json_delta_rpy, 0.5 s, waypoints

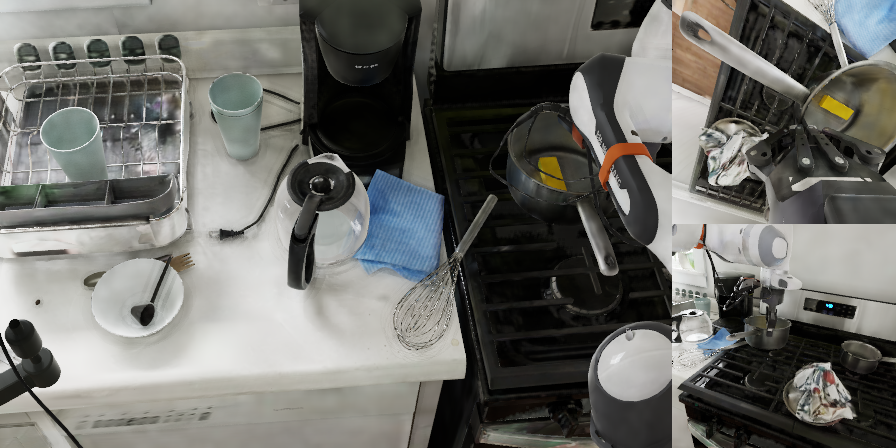R 599 -310 170, -2 2 -100, 81 59 -1, 4. Camera -202 42 1183, 58 4 -82, 7 -100 0

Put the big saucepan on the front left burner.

{"arm": {"position": {"x": -105.4, "y": -35.1, "z": -1.4}, "rotation": {"roll": -1.1, "pitch": -1.2, "yaw": -1.6}, "grip": 0.00}}
